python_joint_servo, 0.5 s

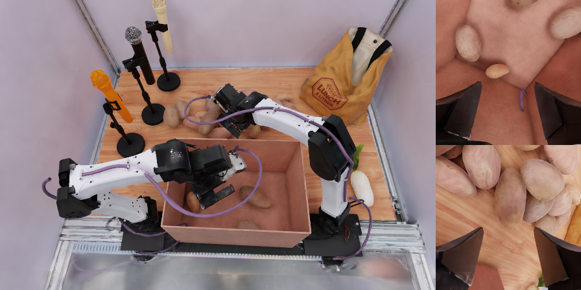R joints 47 112 92 -44 21 -6, 347 -28 122, 55 5 -83, 64 -67 39, 79. L joints -76 69 68 -70 -5 -12, 61 94 187, 16 -30 -94, -89 -46 0, 80. Camera -200 15 947, 48 6 -88, 3 -100 -5
right.servo_j([0.825, 1.948, 1.601, -0.777, 0.373, -0.103])
right.gripper.move(0.079)
left.servo_j([-1.327, 1.202, 1.192, -1.228, -0.079, -0.207])
left.gripper.move(0.080)

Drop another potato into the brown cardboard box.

right.servo_j([0.765, 2.076, 1.473, -0.501, 0.386, -0.159])
left.servo_j([-1.323, 1.209, 1.198, -1.234, -0.073, -0.205])
